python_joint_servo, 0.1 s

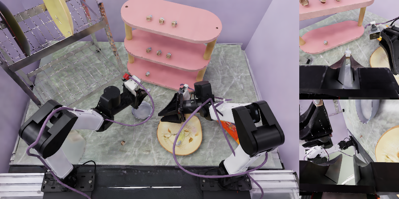R joints 16 94 37 12 -61 61, 242 -63 118, 8 93 -35, -25 -32 -92, 31. L joints -36 97 36 52 12 0, 346 10 135, 66 -73 -15, -74 -67 3, 13. Camera -174 7 947, 51 -2 -86, -1 -100 1
right.servo_j([0.276, 1.641, 0.638, 0.208, -1.063, 1.071])
right.gripper.move(0.031)
left.servo_j([-0.636, 1.693, 0.624, 0.909, 0.203, 0.007])
left.gripper.move(0.013)

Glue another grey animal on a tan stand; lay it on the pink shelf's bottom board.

right.servo_j([0.331, 1.456, 0.717, -0.467, -0.650, 0.886])
right.gripper.move(0.032)
left.servo_j([-0.737, 1.952, 0.933, 0.748, -0.323, -0.080])
left.gripper.move(0.007)
